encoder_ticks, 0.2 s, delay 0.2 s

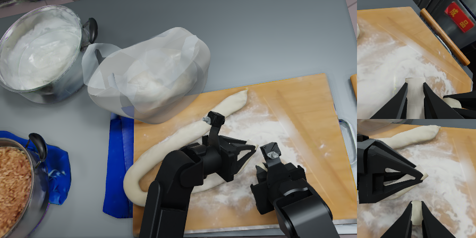R joints -31 4 42 -85 -29 -10 57, 511 59 65, 56 50 -67, 56 -82 -14, 11. L joints 26 -4 -1 73 42 -23 -61, 556 94 56, 53 -68 -51, -47 -73 49, 19. Camera 358 17 747, 31 33 -89, 23 -94 -27
1696,2093,2523,1082,1713,1933,2693,11,2346,1997,2034,2876,2522,1788,1351,19

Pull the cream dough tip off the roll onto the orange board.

1783,2045,2628,1021,1902,1810,2661,10,2346,1997,2034,2876,2522,1788,1351,18
